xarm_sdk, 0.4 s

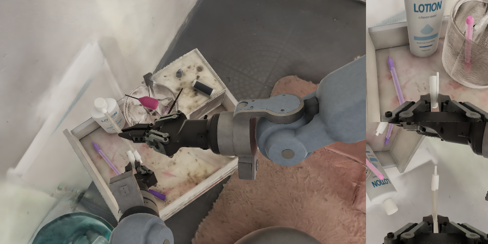R 557 54 254, 64 68 -35, -46 71 54, 7. L 544 78 50, 56 -21 -80, -30 -95 4, 12. Camera 366 63 876, 22 -17 -96, -61 -79 0
right.set_servo_cartesian([557.0, 54.2, 253.5, 123.0, 50.2, 163.1])
right.set_gripper_position(60)
left.set_servo_cartesian([543.9, 77.7, 50.3, 177.2, -36.6, -15.6])
left.set_gripper_position(100)

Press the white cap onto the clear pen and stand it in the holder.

right.set_servo_cartesian([548.5, 75.9, 243.9, 123.2, 49.7, 163.4])
right.set_gripper_position(0)
left.set_servo_cartesian([500.1, 81.1, 91.2, 165.0, -49.6, -4.3])
left.set_gripper_position(0)
